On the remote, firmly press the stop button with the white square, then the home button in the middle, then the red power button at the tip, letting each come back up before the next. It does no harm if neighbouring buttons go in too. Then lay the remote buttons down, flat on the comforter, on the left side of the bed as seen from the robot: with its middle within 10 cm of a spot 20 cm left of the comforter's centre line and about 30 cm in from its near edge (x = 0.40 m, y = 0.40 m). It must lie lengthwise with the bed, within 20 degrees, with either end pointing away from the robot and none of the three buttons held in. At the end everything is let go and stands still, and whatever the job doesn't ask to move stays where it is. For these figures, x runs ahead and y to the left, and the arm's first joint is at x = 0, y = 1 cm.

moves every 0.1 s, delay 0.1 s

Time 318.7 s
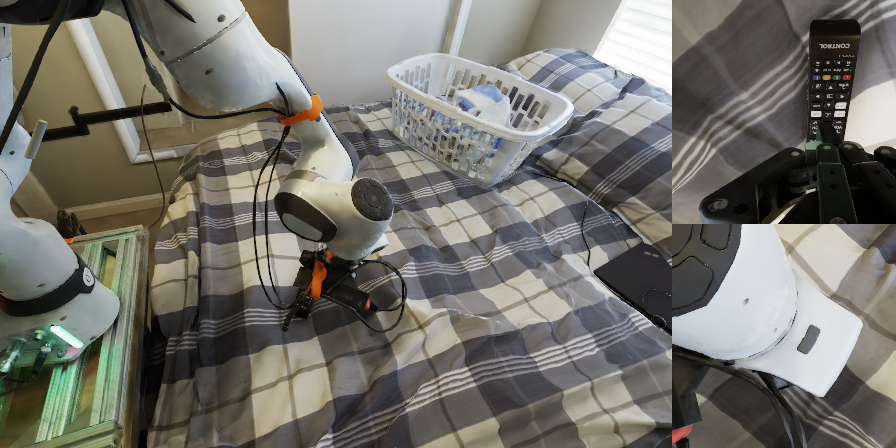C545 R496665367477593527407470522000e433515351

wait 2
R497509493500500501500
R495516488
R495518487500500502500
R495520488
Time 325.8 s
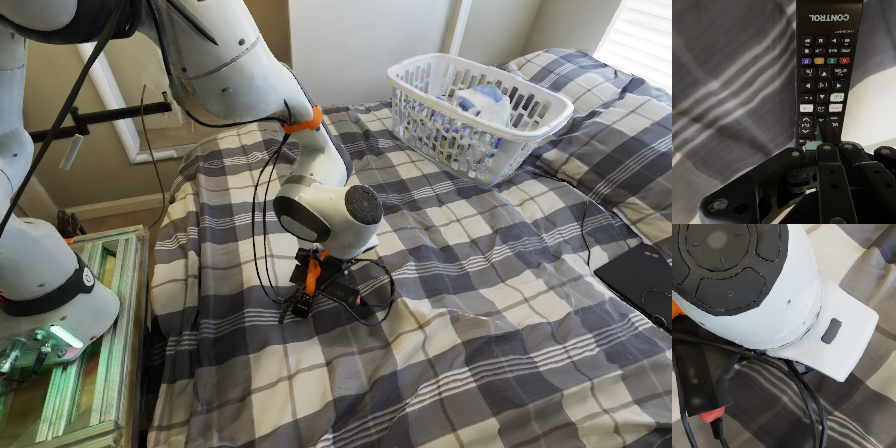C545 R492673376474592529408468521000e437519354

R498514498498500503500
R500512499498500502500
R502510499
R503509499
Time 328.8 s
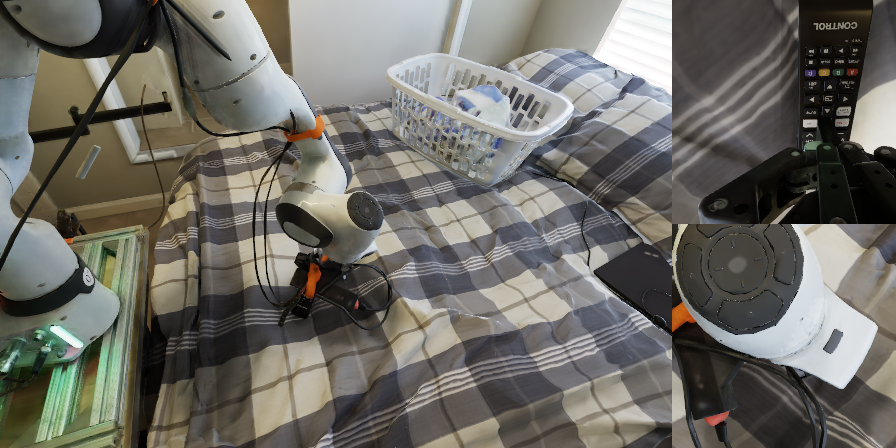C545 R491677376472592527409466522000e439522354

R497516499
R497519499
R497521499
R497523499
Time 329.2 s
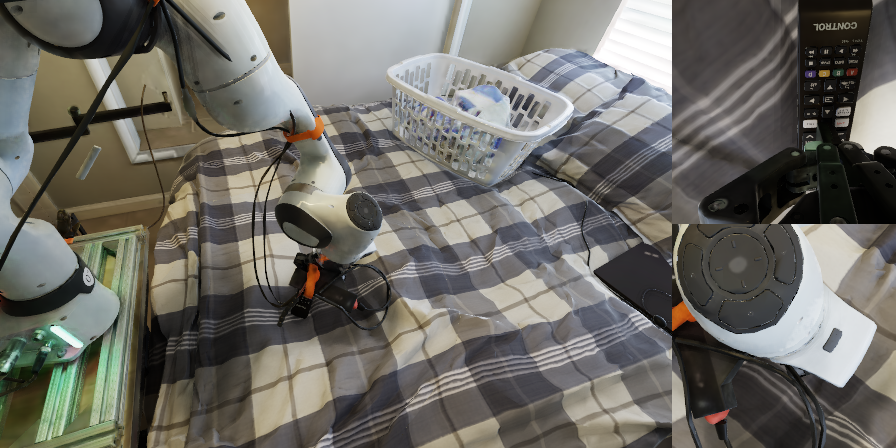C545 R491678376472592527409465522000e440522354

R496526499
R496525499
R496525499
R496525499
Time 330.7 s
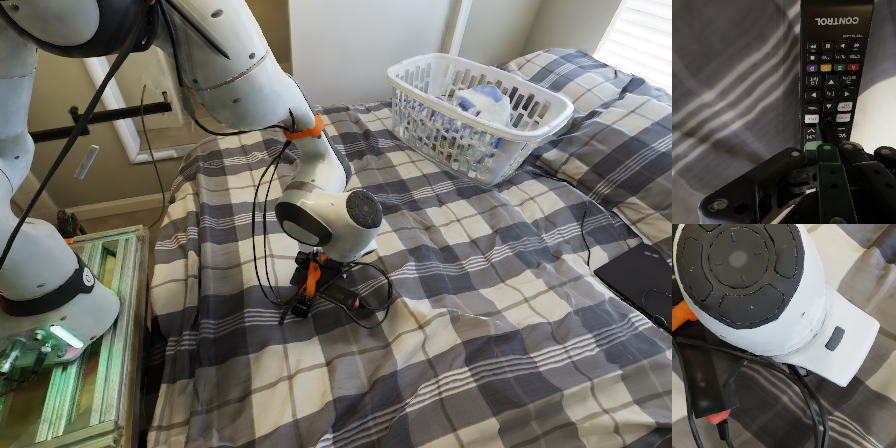C545 R493675377476593526407470522000e438520355

R501488538495499483500
R497494534496500486500
R497500525497501487500
R499504517498501487500
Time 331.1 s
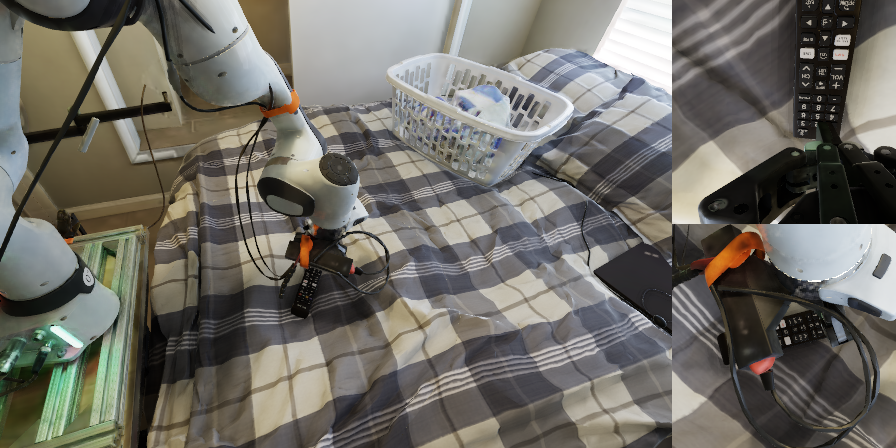C545 R493672389490597521403485520000e433517360

R499506512498502488500
R499507509498501490500
R500507507498501491500
R501506506499500493500
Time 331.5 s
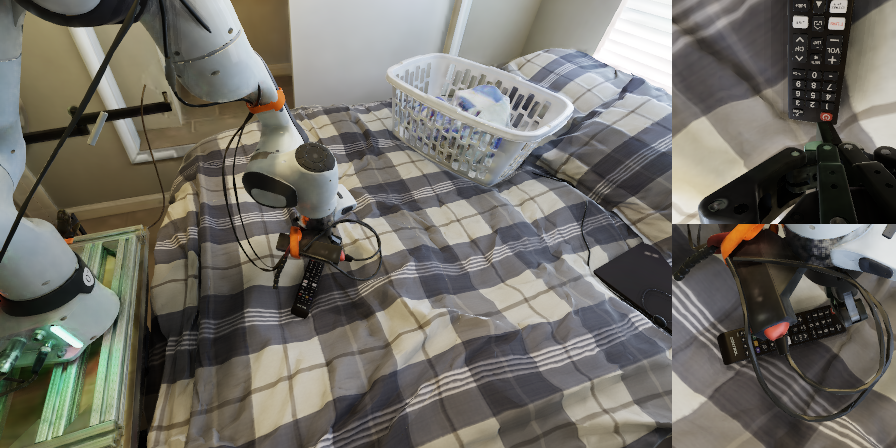C545 R492673394499598519402495520000e432517362

R501509503499501495500
R500512500500500496500
R500514498
R501513497
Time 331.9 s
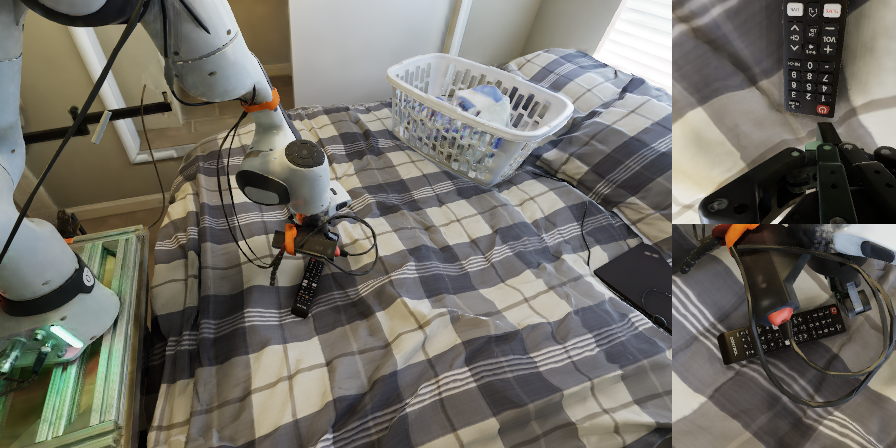C545 R492674395502598519402498520000e432517363

R502512497
R504509497
R504508497
R504507497
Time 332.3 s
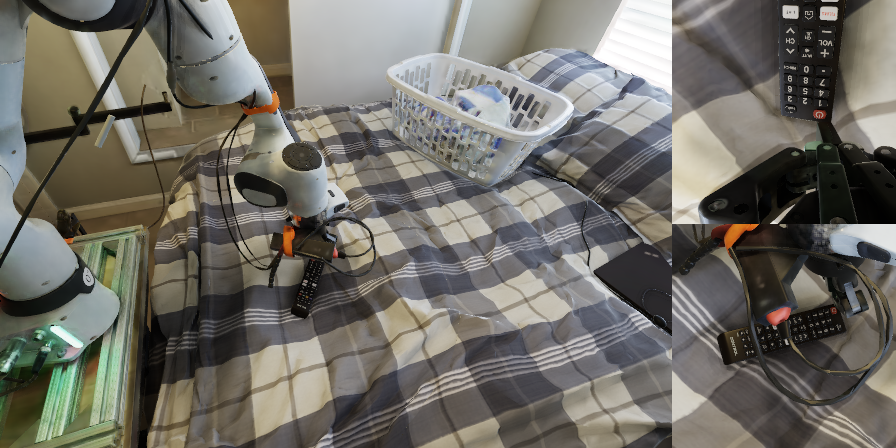C545 R491675395502598519402499520000e432518363

R504507497
R504507498
R503506499
R503504501
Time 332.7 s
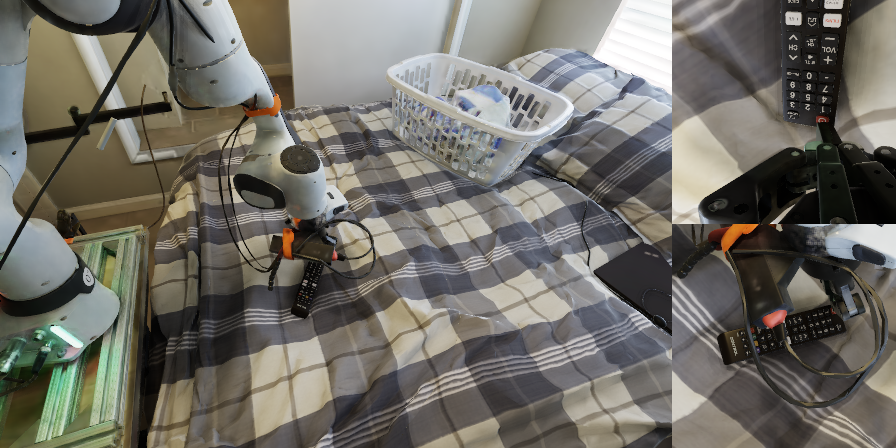C545 R491676394504598519402500520000e433518363

R504501502
R504500503
R503499502
hold
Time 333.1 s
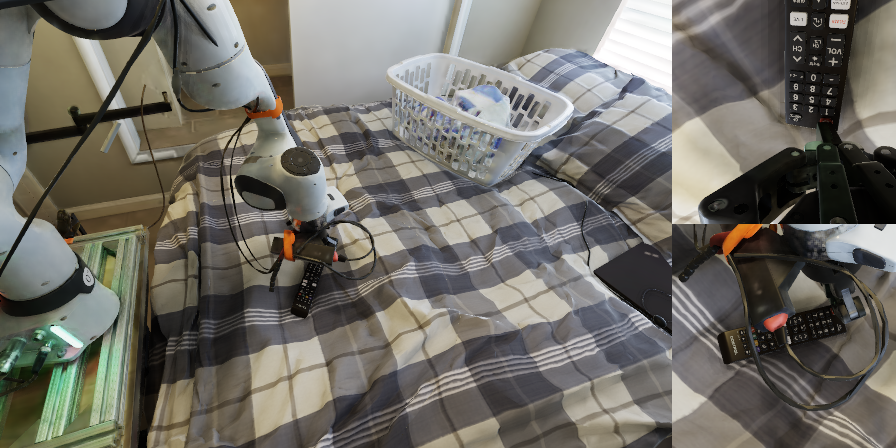C545 R492677394504598519402500520000e434519363

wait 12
R498502500
R497504500
R497510500
R498513500
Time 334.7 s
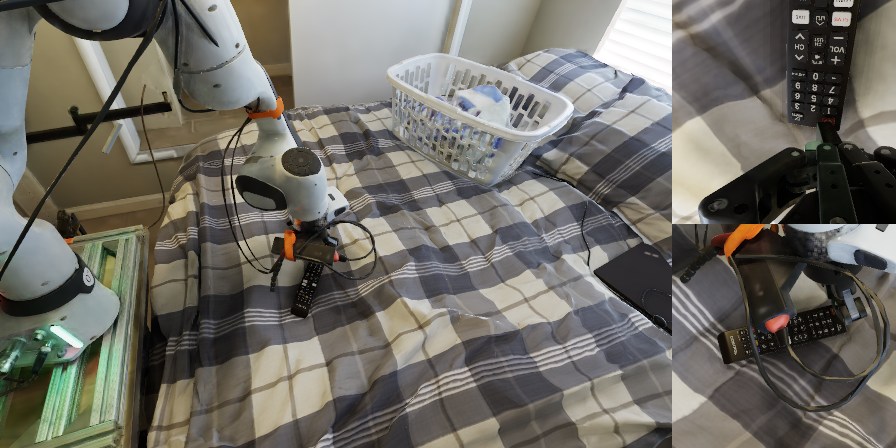C545 R492677394504598519402500520000e434520363

R500515500
R503514499
R503515499
R503517499
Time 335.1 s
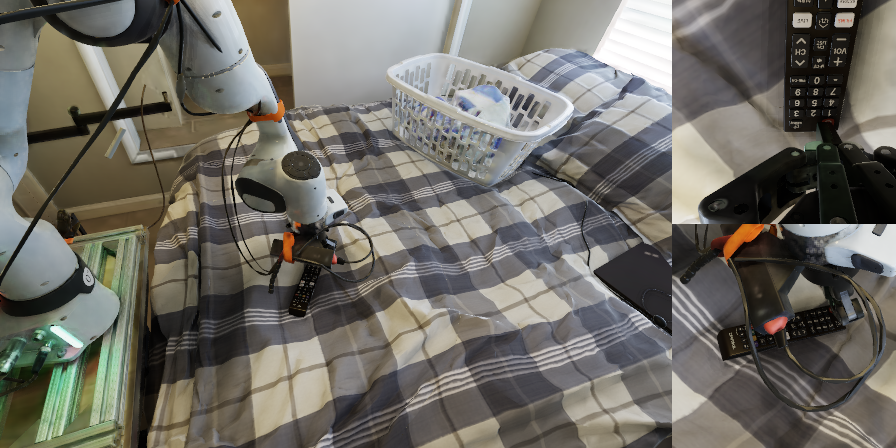C545 R491679394503598520402499520000e435520363

R503520499
R503522499
R503522499
R503522499
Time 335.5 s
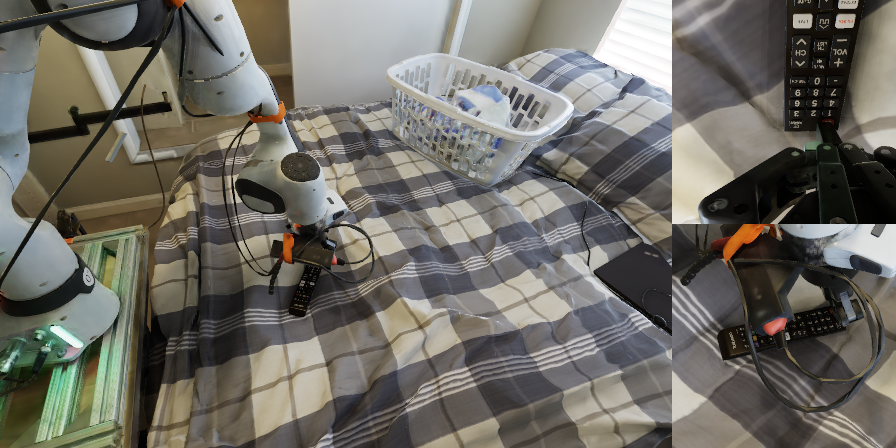C545 R491679395504598520402499520000e436521362

R503522499
R502521499
R502521499
R502521499
R502521499
R502521499
R502521499
R502505499
R502488499
R502482499
R501477499
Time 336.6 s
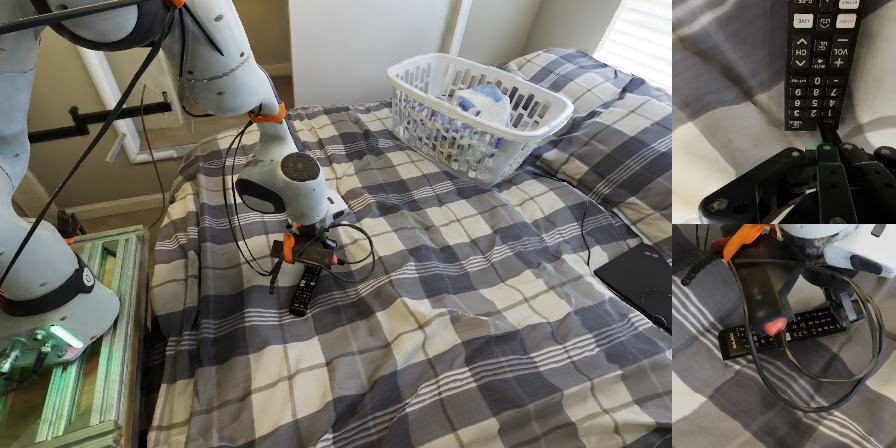C545 R492679394504598520402500520000e435520363

R499478499491501502540
R498480498483502503540
R496483499476503504540
R497485504473503503540
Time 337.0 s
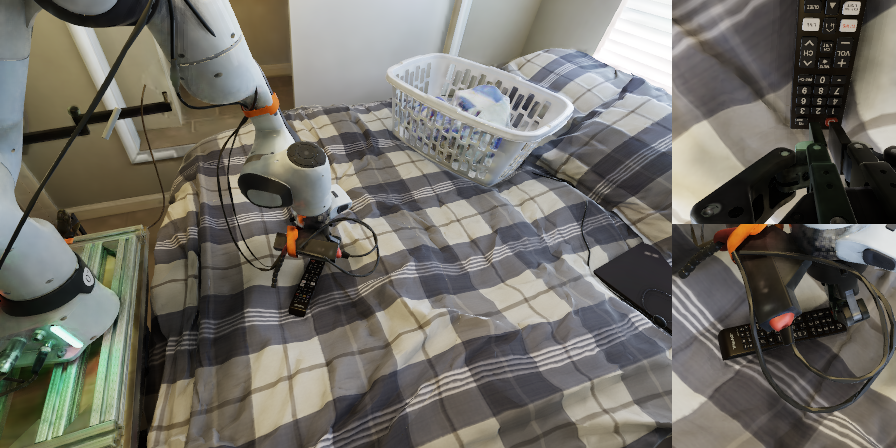C545 R492675393501600508402499521020e429518370

R499489505472503503540
R504493500471503502534
R509499496470504502526
R513503493469503501517
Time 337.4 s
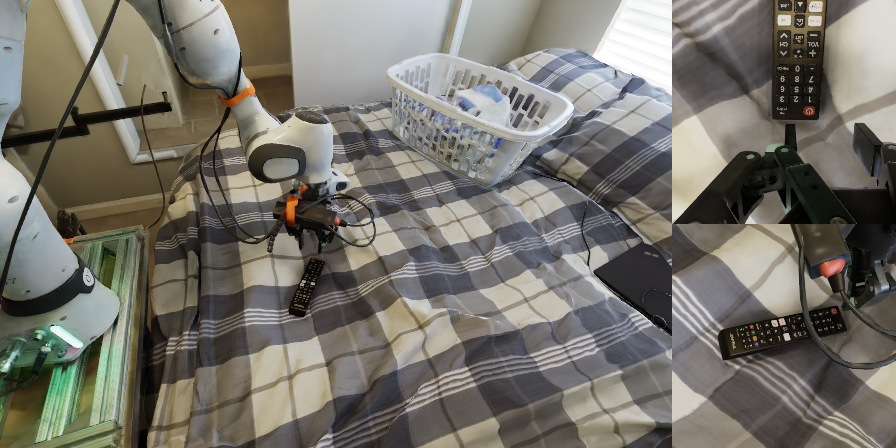C545 R489671396495598482403500523056e419520385

R516506494469503501508
R517507495469503501500
R518507496468502500500
R518506496468502500500
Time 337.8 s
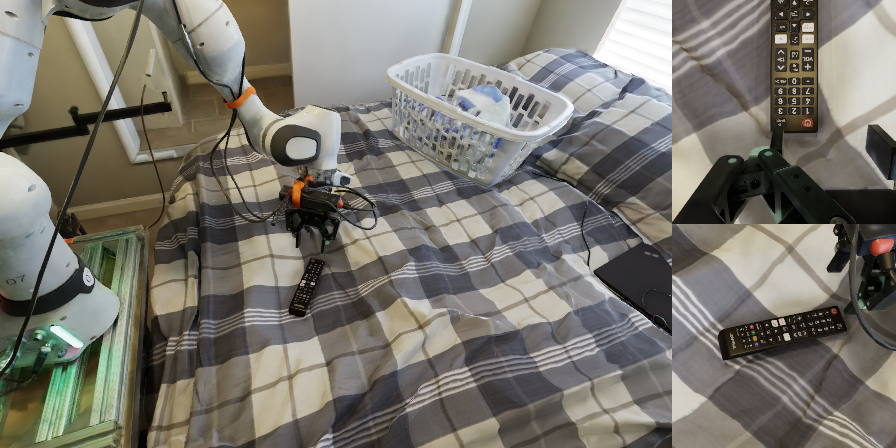C545 R489673395489590457403500525064e416530396

R518506496467501499500
R519506497467501499500
R519506497467501499500
R519507497467500499500
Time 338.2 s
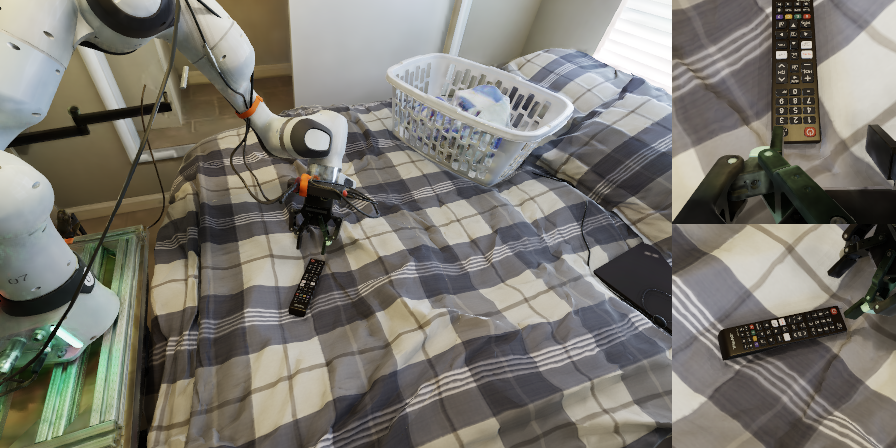C545 R489675394484573434404502526064e418544404

R519505498475500497500
R518503499483499495500
R518499499490499495500
R516493498493499495500
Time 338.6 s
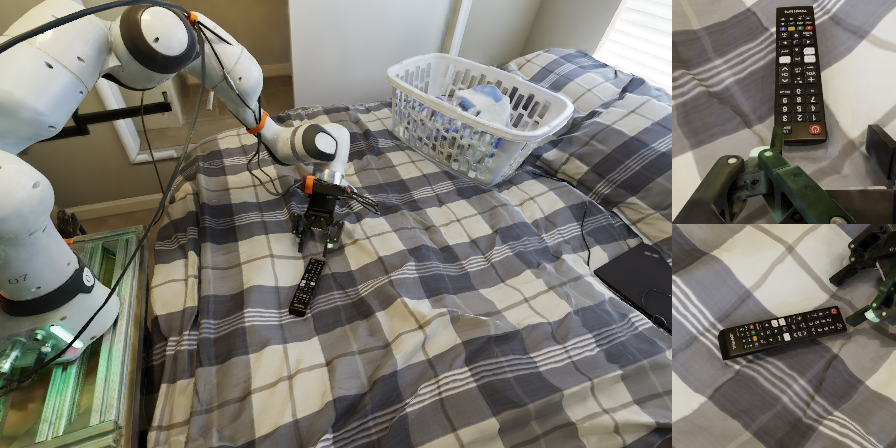C545 R490678394483561422403505525064e419557408

R514491498495500495500
R512490498496500495500
R509494498497500496500
R505497498498500498500
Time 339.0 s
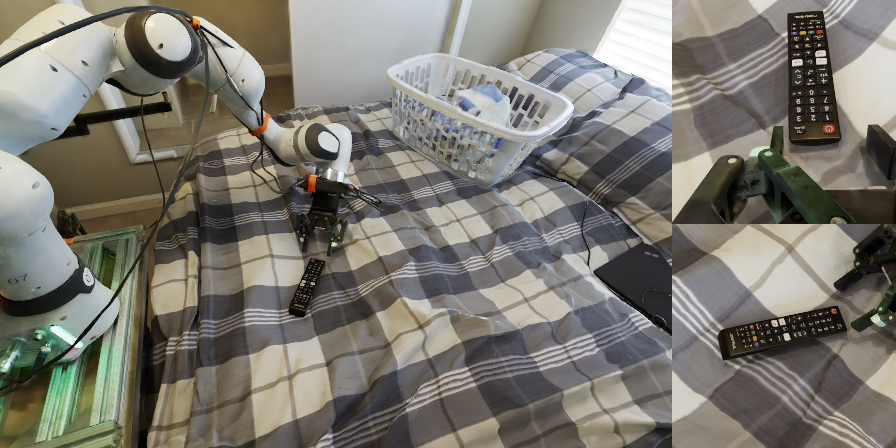C545 R494676394485559421404509525064e420559408

hold
hold
R499502500
R498501500
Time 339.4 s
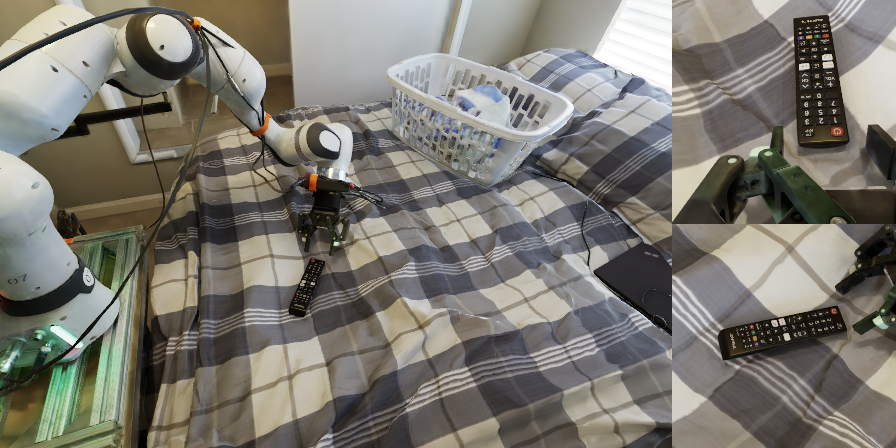C545 R494676394485558420404510525064e420560408

R498501501
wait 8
R500504496500501500495
R501508493500501500495
R501511491500502500500
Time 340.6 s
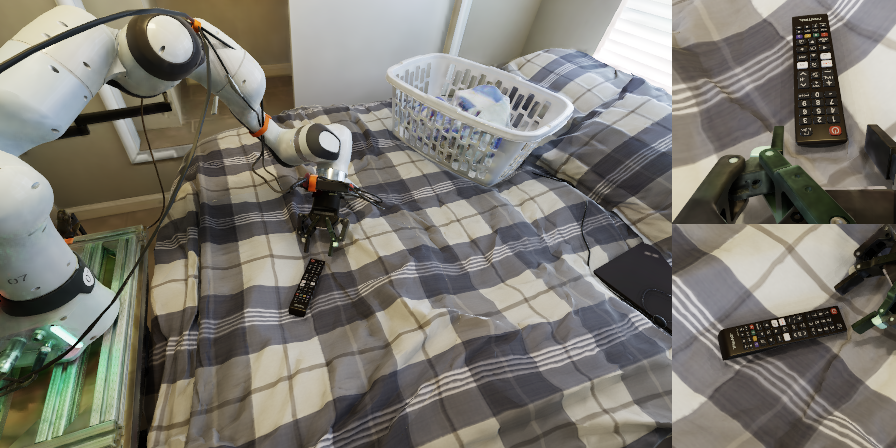C545 R494676394485558420404510525059e420560408

R501511491
R501513492
R501513495
R501514496
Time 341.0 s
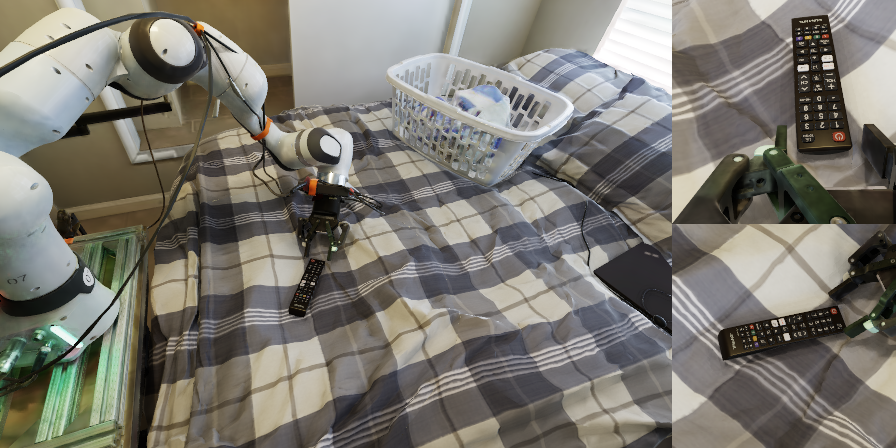C545 R493678391484557419404510526059e421561408

R502515497502501500500
R503516497
R504515498
R505513499503501499495
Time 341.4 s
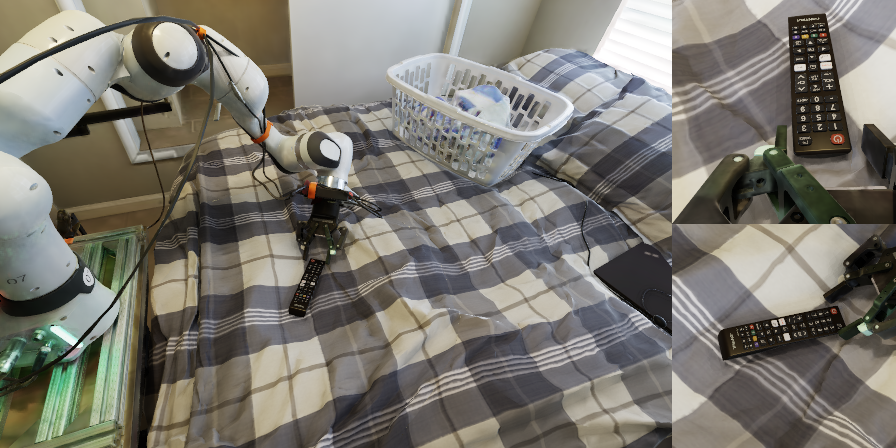C545 R493680390483556419404509527059e422562408

R505512500503501499495
R505512500503501499495
R505513500
R505513500
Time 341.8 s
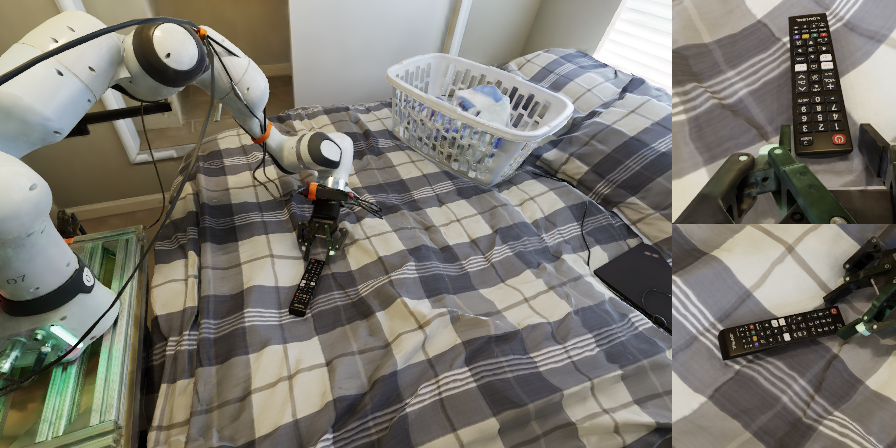C545 R493680390483556419404509527054e422562408

R504512500
R504512500
R504512500
R504512500
R504512500
R504512500502500499460
R504512500502500499460
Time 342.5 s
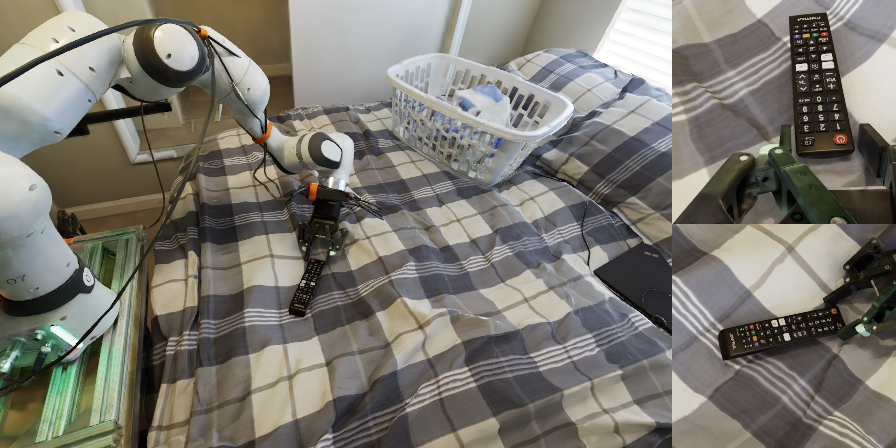C545 R493680390482556419404509527051e422562408

R504512500502500499460
R504513499502500499460
R504513499502500499460
R504513499502500499460
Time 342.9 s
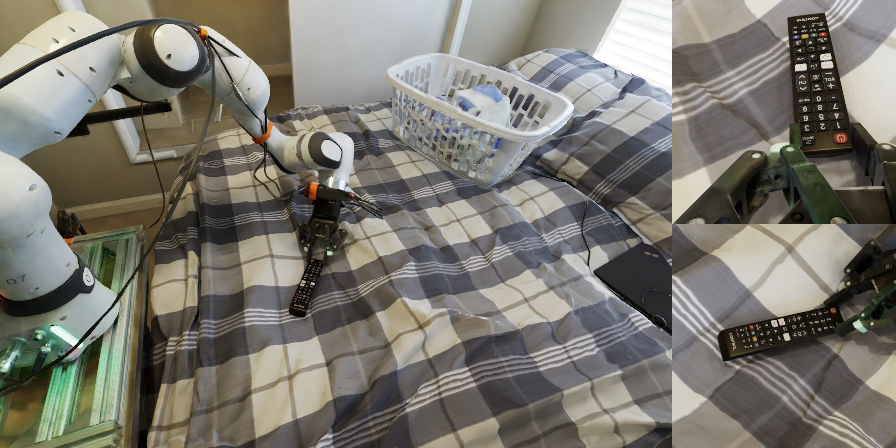C545 R493680390482556419404509527041e422561407

R504512499
R504512499
R504512499
R504512499
R504512499
R504512499
R504512499
R504512499
R504512499
R504512499
R504512499
R504512499
R503491501506502497490
R502470503510504496490
R499452509517507494490
R493436513523510494490
R482429518526513494490
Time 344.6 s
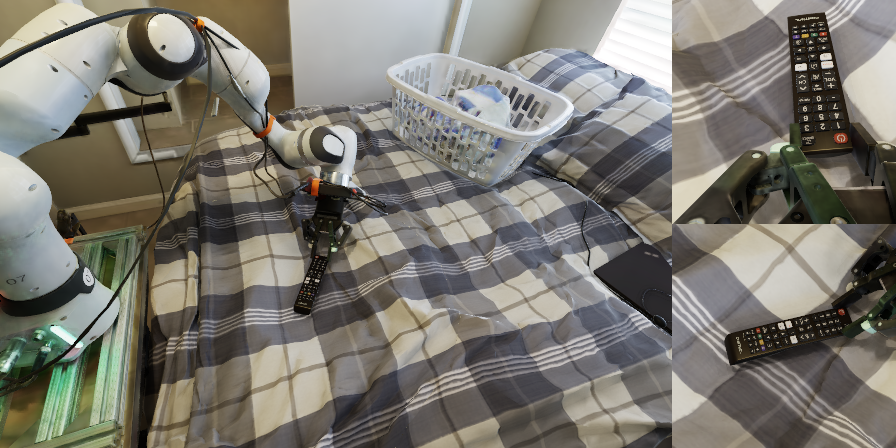C545 R497673393484565425406512531041e421553405

R473428520528514493490
R465434523528514493490
R461440525527514492490
R457447529526513491490
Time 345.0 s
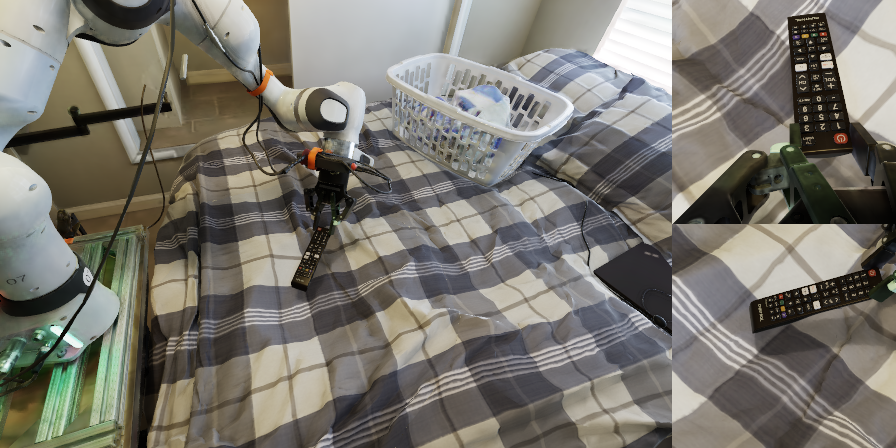C545 R496654401483583447411511545041e417531396

R456452531525513491490
R455457534525512490490
R455460535524512490490
R456465535523512489490
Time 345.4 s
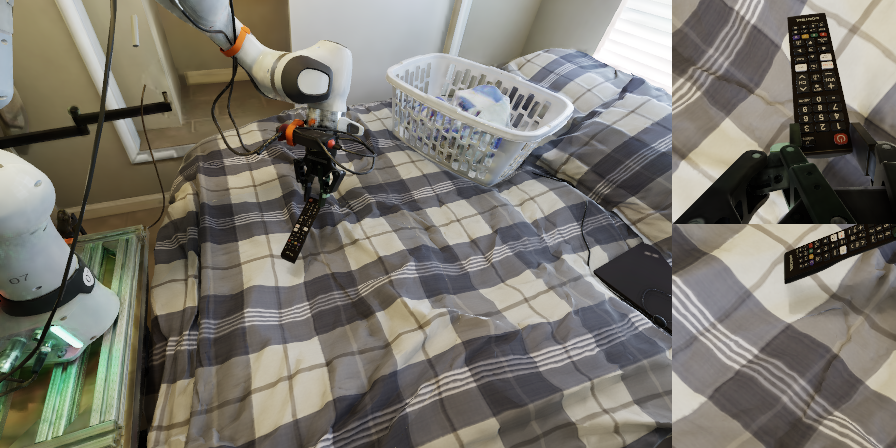C545 R489642413490594468419511557041e408515385

R456469534522511490490
R462477525518509492490
R463480524517509492490
R465482525517509491490
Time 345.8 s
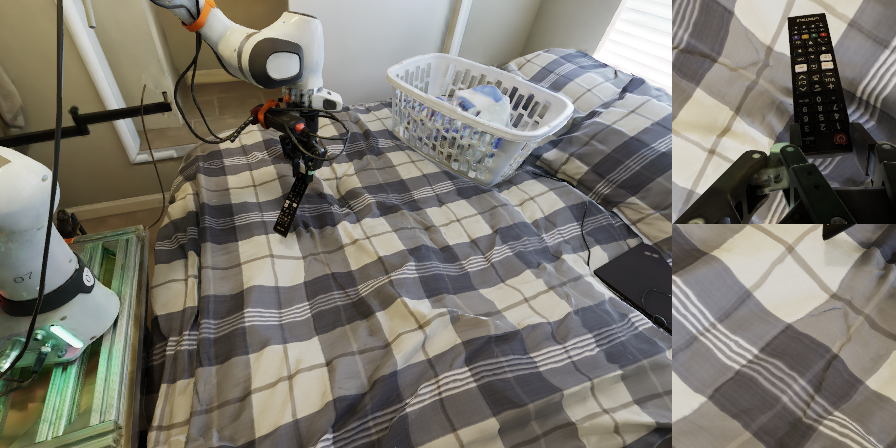C545 R482634425499599487426509567041e401505375

R469485520514507492490
R467485522514507491490
R466485524515507489490
R470488519512506491490
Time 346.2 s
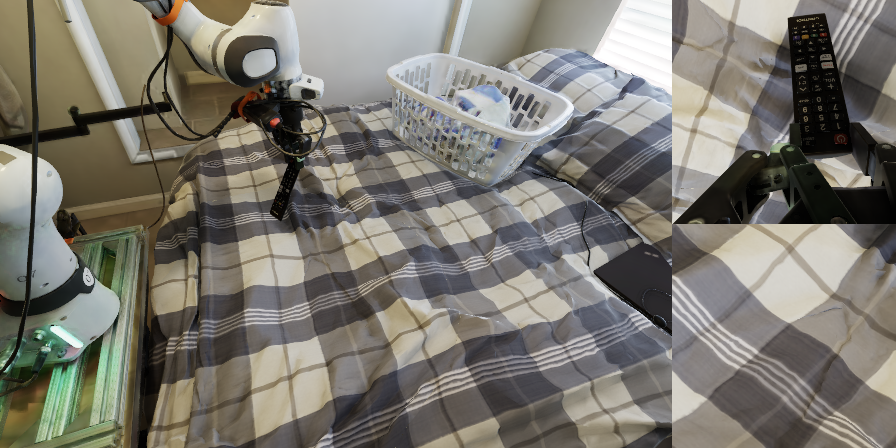C545 R477630435511599500434507575041e397501369

R466489522513506490490
R466490525514507488490
R470492520512505490490
R466494522512506490490
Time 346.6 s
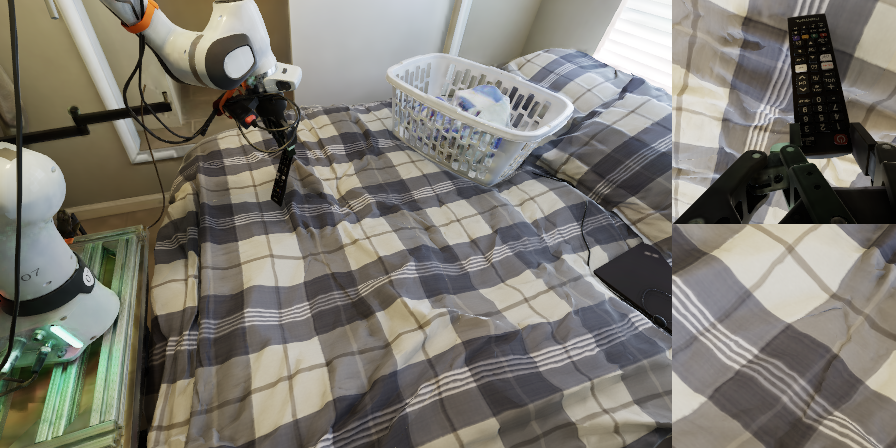C545 R471628444525596511441506580041e394499365

R469495521512506489490
R473495517510505491490
R478498508507503495490
R481498507507504495490
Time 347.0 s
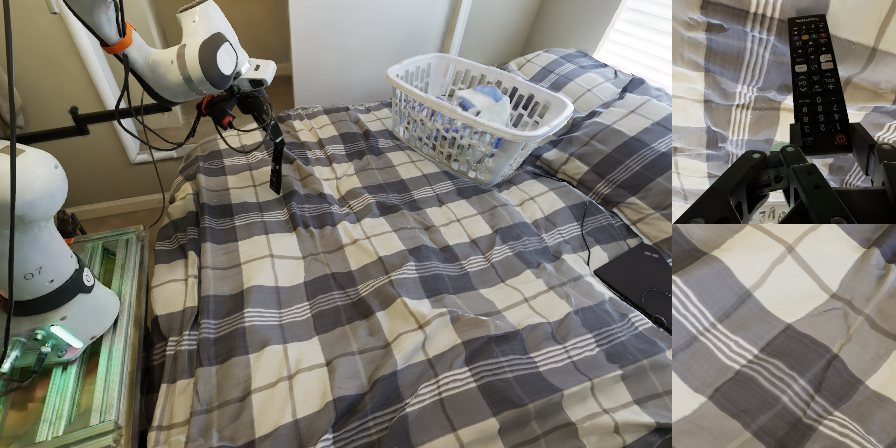C545 R464627452536591518446505584041e393499364

R484498506506503494490
R481499511507505491490
R482500511507504492490
R481501516508505490490
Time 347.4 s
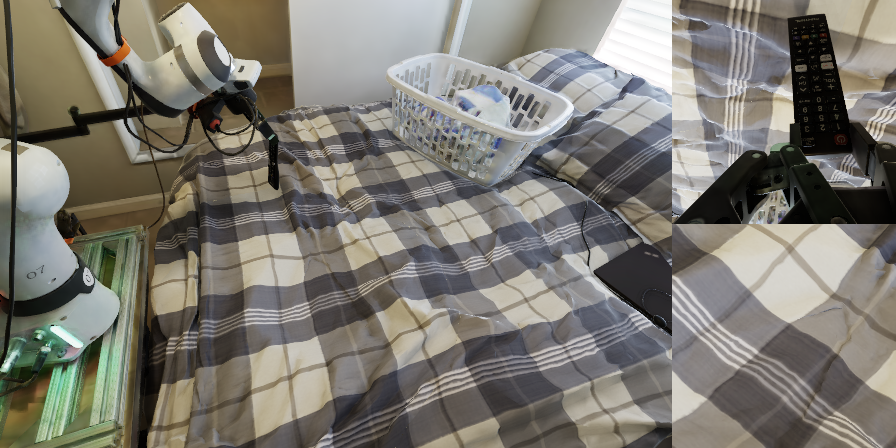C545 R460627455544587522451503587041e392499365

R487500514506504491490
R488502517507506488490
R493502513504506489490
R492503514505507486490
